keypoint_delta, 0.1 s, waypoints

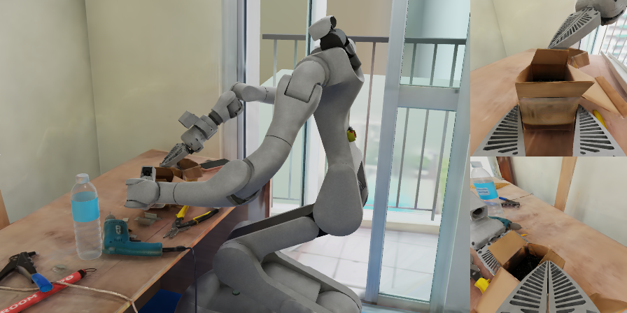R -255 718 1868, -71 59 -38, -48 -2 87, 0. L -272 805 1773, 3 46 88, 100 0 -4, 101. Base. Camera 845, 0 34 94, 100 0 0

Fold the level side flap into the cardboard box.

R506508488495498504497498504 L501499501493501500504503497 B499500500
